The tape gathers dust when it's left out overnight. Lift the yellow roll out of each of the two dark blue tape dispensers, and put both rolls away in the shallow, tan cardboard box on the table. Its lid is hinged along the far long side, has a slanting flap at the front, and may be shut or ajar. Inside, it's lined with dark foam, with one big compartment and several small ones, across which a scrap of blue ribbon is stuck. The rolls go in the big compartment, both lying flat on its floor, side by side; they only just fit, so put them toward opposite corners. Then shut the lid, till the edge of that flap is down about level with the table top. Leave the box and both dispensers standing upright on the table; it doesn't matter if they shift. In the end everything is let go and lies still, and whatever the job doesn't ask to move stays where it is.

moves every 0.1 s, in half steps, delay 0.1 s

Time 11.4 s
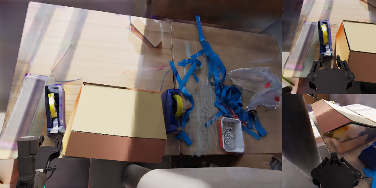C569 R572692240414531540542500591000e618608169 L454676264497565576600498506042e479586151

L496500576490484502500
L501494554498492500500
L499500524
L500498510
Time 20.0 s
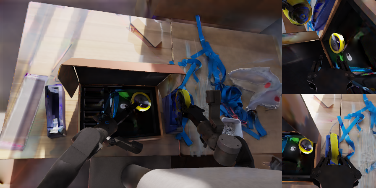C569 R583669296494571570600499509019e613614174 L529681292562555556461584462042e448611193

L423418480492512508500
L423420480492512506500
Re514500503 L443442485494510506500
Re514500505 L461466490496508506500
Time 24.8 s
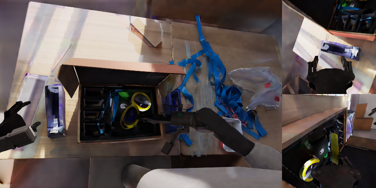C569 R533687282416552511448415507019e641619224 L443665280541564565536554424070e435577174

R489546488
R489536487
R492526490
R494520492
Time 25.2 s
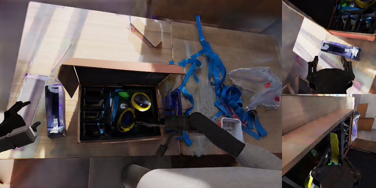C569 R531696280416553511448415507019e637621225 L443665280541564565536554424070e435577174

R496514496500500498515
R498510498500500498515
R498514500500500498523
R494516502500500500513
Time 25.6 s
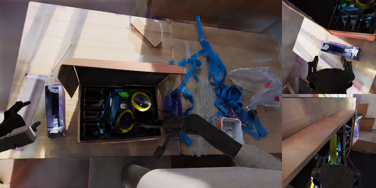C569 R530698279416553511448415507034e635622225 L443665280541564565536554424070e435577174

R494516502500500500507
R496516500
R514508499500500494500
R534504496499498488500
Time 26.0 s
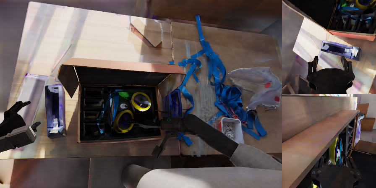C569 R529701280416554511447416507044e634622226 L443665280541564565536554424070e435577174

R546490494499500484500
R546478494497500486500
R532440494500500494500
R526414499
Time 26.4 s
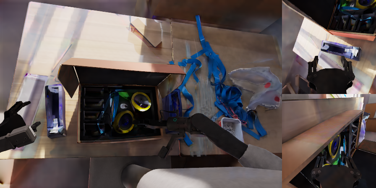C569 R537698279422561510439421509044e640619224 L443665280541564565536554424070e435577174

R514394503498498502494
R512388509496498502494
R509380516498500504488
R509380518498500504491
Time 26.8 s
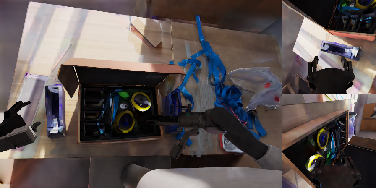C569 R540677279421561509440421511037e648614222 L443665280541564565536554424070e435577174

R509380518496498504487
R509380522498498504491
R509380522498500504487
R509382520498500502491
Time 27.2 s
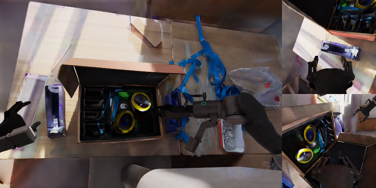C569 R541652282419558506443419515021e653609226 L443665280541564565536554424070e435577174

R509382522498500502489
R509380522498500504493
R509386530498500504489e502486544
R510390540498500502493e495488554
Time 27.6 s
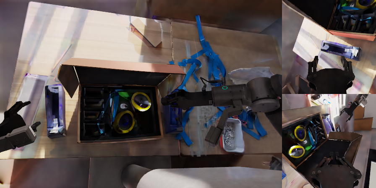C569 R543628286417555503446418519004e656604233 L443665280541564565536554424070e435577174

R501406570498500504500
R499426598498500504500
R497468608496502502500
R497500606496502504500e469484568
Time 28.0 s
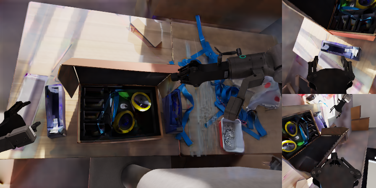C569 R543611300415553501449417521000e651603247 L443665280541564565536554424070e435577174

R499544594492500504500e472490549
R500574590492502502500
R499566562494502500500
R500540540
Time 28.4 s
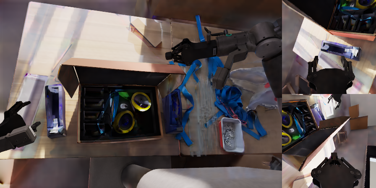C569 R542619319414550500451416525000e644602257 L443665280541564565536554424070e435577174

R501516518
R500506506
hold
hold
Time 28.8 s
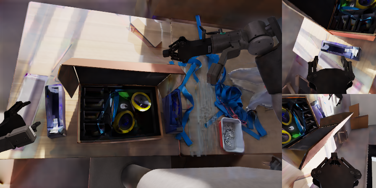C569 R542623323414550500451416525000e642603259 L443665280541564565536554424070e435577174

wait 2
R501514486
R503528472
R505550442
R506564420
R505568404494506498500
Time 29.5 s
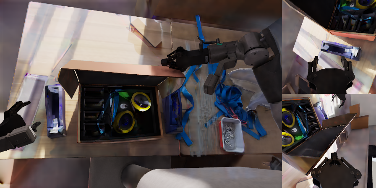C569 R542630315414550500451416524000e645606251 L443665280541564565536554424070e435577174

R505562400490512496500
R505566402488516495500
R506574408488518495500
R504582416488520493500
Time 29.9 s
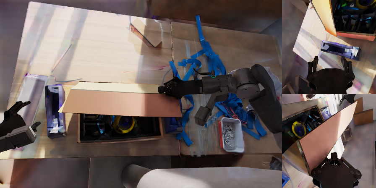C569 R543644297415553506452419534000e651609234 L443665280541564565536554424070e435577174

R504586422486520493500
R505594428486520493500
R505598432486522493500e493508428
R505602440486522493500e483514435
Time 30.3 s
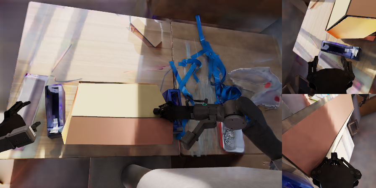C569 R544662282420558514454425548000e653610219 L443665280541564565536554424070e435577174

R501604448484522493500
R502602462486520493500
R501596472488516495500
R501576484494508498500
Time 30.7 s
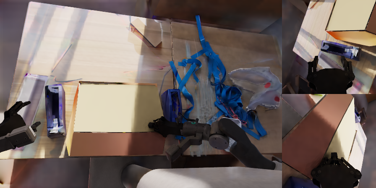C569 R544682274425563520459432561000e649613210 L443665280541564565536554424070e435577174

R504558490
R504542494
R502532498
R502516500
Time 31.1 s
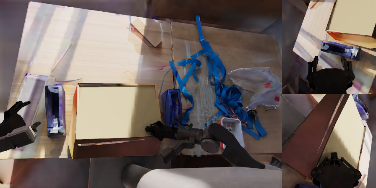C569 R544693272425563521460433563000e645615209 L443665280541564565536554424070e435577174

R504508500
R506490498
R506470498
R514448501500502498514
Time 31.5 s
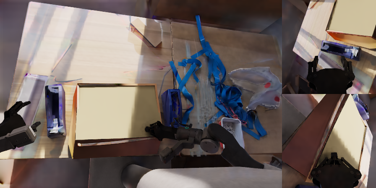C569 R544692272426564520460433563000e646615209 L443665280541564565536554424070e435577174

R522438503500502500513
R538434502500500500536
R548432502500500498527
R554432503502500498540
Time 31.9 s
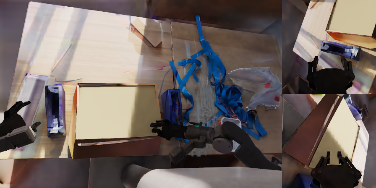C569 R550679272426564520460434563030e653609207 L443665280541564565536554424070e435577174

R552430503502500500528
R538450502500500500525
R524468501500498500512
R512486497500498500506
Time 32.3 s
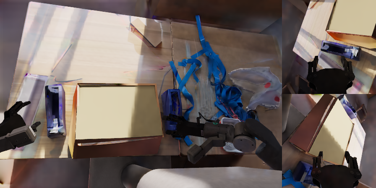C569 R559668273426564521460434563069e661599207 L443665280541564565536554424070e435577174

R504496500e500500492
Re496504492
hold
hold
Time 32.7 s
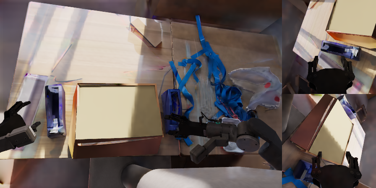C569 R559667273426564520460434563072e662598206 L443665280541564565536554424070e435577174

hold
hold
hold
hold
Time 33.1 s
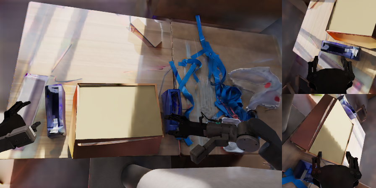C569 R559667273426564520460434563072e662598206 L443665280541564565536554424070e435577174

hold
hold
hold
hold
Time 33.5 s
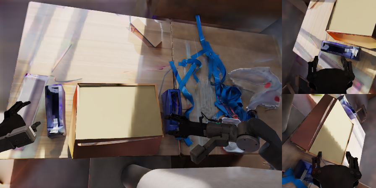C569 R559667273426564520460434563072e662598206 L443665280541564565536554424070e435577174

hold
hold
hold
hold
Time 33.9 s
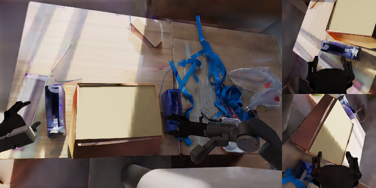C569 R559667273426564520460434563072e662598206 L443665280541564565536554424070e435577174

done
